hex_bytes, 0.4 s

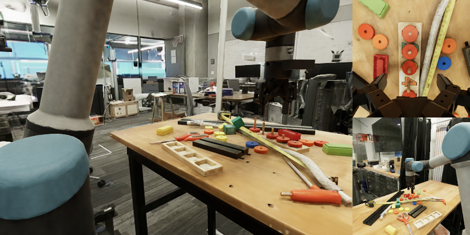R 300 124 611, 0 100 0, -94 0 -35, 85. Camera 218, 0 21 98, 100 2 0

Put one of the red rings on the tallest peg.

7F77EE820807800823004
